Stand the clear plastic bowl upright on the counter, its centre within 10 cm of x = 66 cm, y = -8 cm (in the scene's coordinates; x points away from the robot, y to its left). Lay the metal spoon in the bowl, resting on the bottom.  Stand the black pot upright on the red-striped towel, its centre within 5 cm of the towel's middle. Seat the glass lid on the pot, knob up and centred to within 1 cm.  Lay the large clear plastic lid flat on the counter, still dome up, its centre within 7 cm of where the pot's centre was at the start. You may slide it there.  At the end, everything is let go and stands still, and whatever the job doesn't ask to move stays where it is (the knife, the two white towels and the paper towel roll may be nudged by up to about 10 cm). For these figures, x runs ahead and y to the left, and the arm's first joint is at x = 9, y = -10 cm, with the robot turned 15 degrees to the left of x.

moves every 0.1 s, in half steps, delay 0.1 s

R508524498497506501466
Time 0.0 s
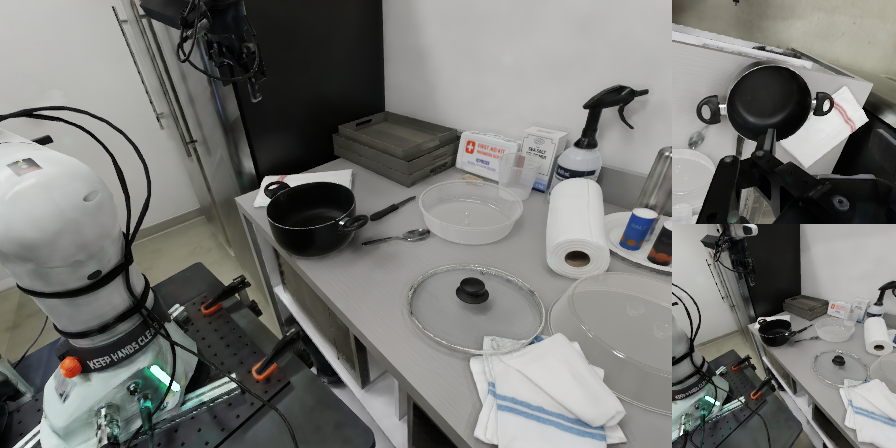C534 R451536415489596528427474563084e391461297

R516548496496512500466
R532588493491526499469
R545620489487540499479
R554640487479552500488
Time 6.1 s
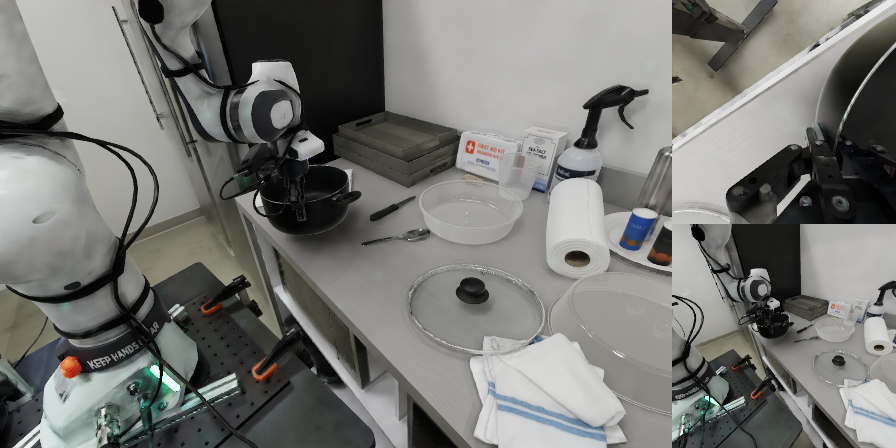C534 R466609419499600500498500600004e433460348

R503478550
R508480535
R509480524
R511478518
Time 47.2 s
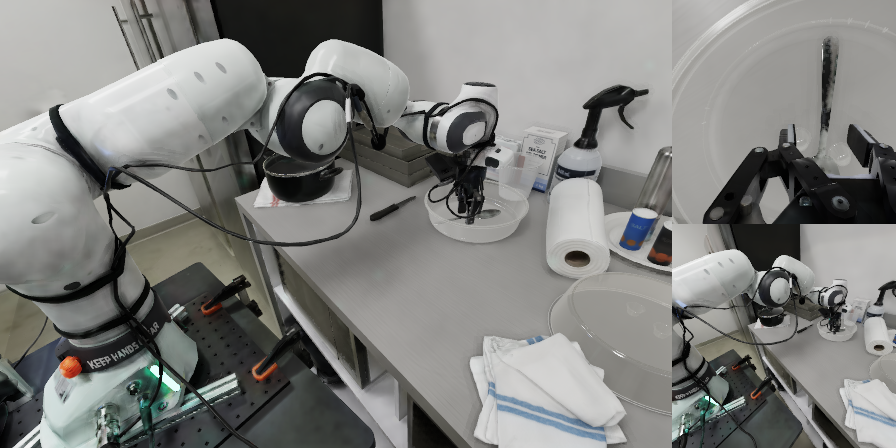C534 R574636437500600500493500600050e479536372

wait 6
R500476500
R500454500
R498412499
R497374498
R491358479496494502500
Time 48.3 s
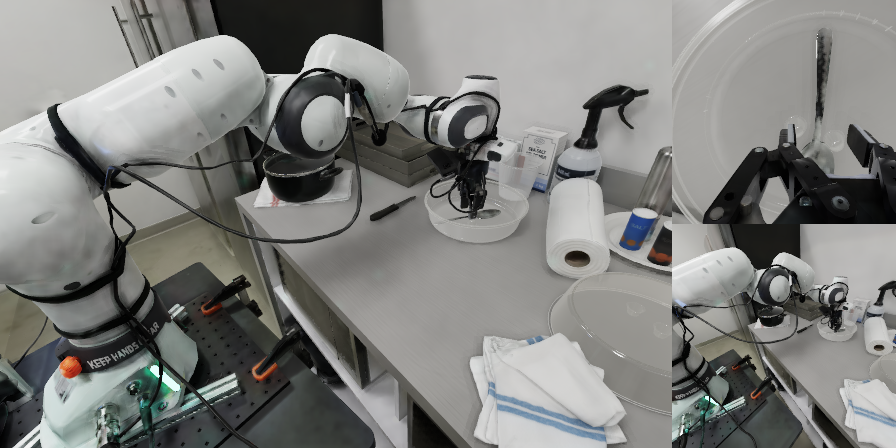C534 R577629439503600502493498600050e478531372

R486356460493490505500
R488388417489480503534
R491422379487472502534
R498458339484460500531
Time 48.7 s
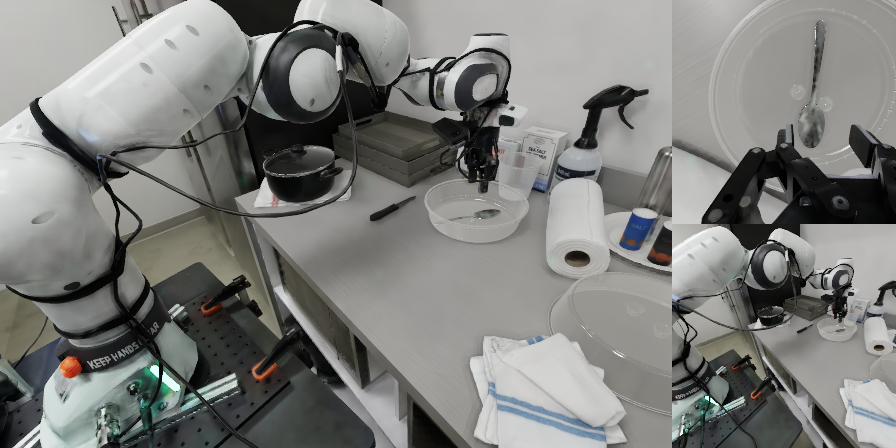C534 R580610433504600500486501599062e478518369

R506478314481450496522
R506488307481442493514
R501490311479436492505
R496486320480434491500
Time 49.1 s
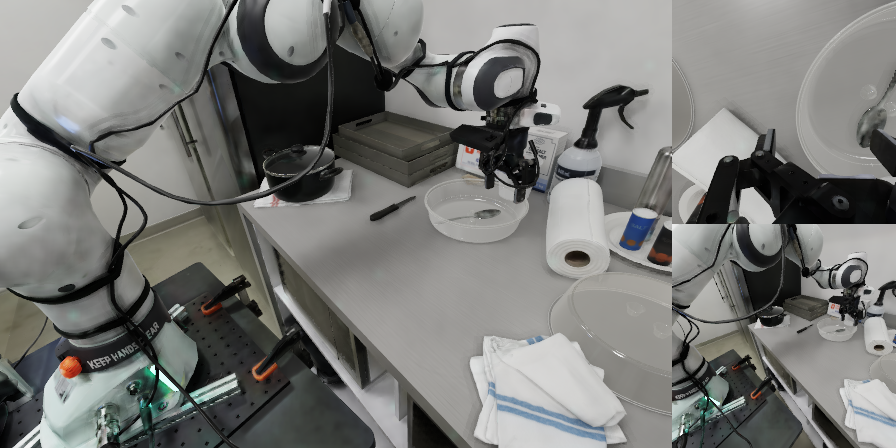C534 R587609406508599493461510592084e478505361

R495484326480434491500
R496482329480432491500
R496480329480432491500
R498482332483436490500
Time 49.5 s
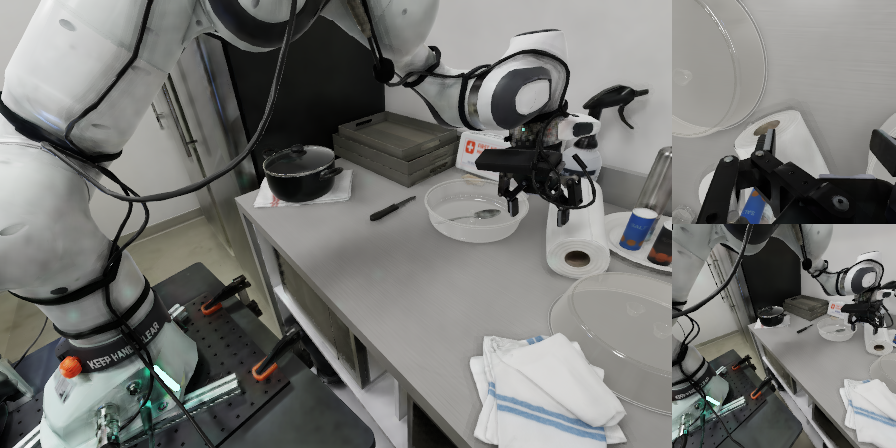C534 R592608379517598487436521574084e478496352

R499484338484440491500
R496498359488450493500
R495512377490456494500
R490534418493468496500
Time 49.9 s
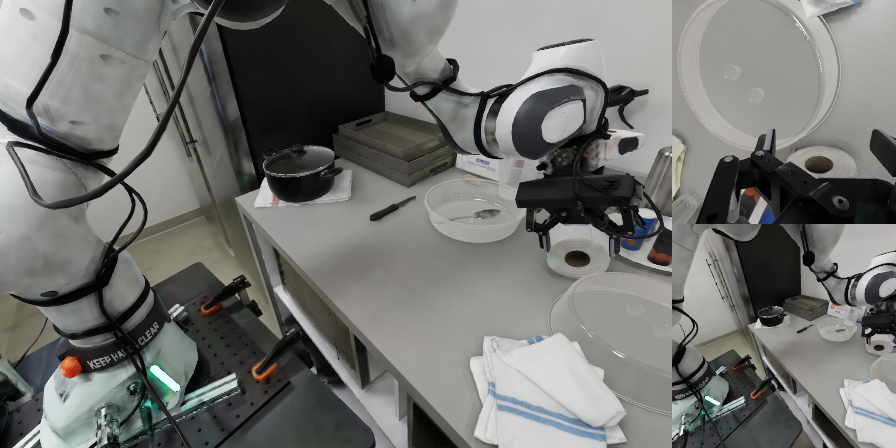C534 R596609353524596485421528554084e479491343

R487550451495476497500
R486552487498484499500
R489550507499488497500
R493534517499490497500
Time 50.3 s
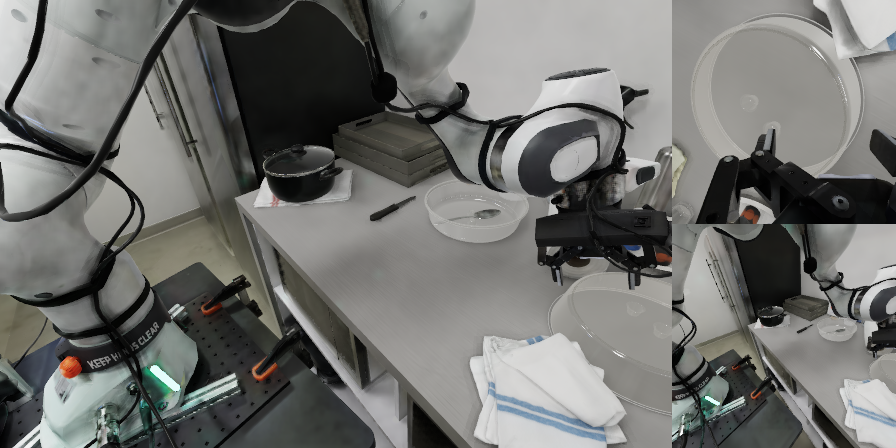C534 R595615345525596485417529548084e480492339

R494518518499492497500
R495504516499492497500
R498496515499494497500
R498496515502494497500
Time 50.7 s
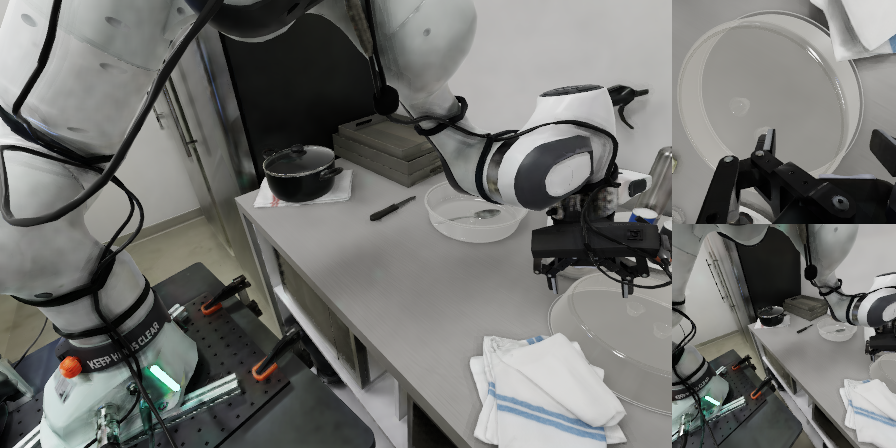C534 R595619345525596485417529547084e481494339

R498496515502494497500
R496496514
R492498509
R492498502
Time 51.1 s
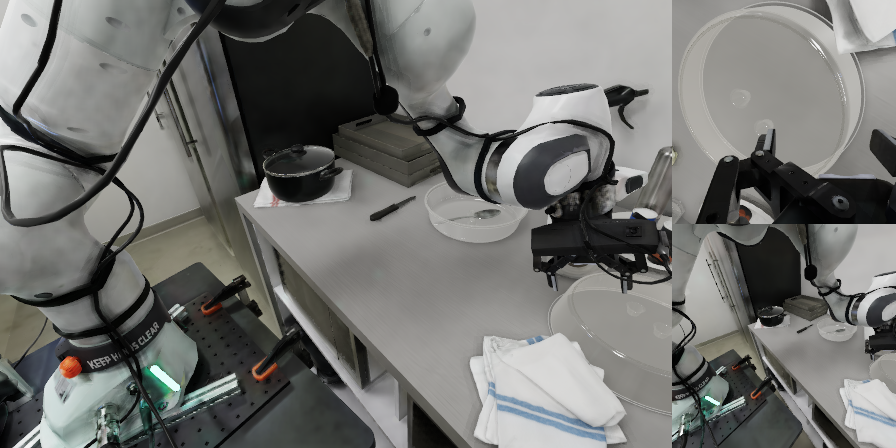C534 R596618347527595486416530545084e481494339

R492498498
R493496496
R495494497
R496494500
